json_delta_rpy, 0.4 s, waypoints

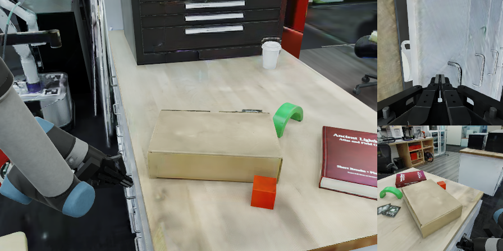R 492 383 -76, 69 -12 -71, -70 13 -70, 1. Camera 336 -369 574, 36 77 -53, 91 -42 0

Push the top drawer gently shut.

{"arm": {"position": {"x": 9.8, "y": -3.5, "z": -2.0}, "rotation": {"roll": -0.4, "pitch": -0.2, "yaw": -0.3}, "grip": 0.00}}
